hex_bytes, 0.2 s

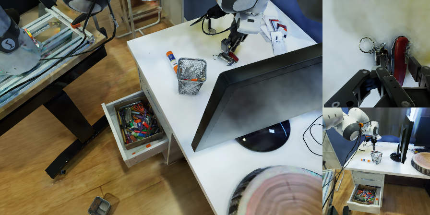R 280 639 593, -3 100 2, 80 2 60, 40. Camera 666, 0 89 46, 100 0 0

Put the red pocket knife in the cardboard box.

80680480A7F58058008D3
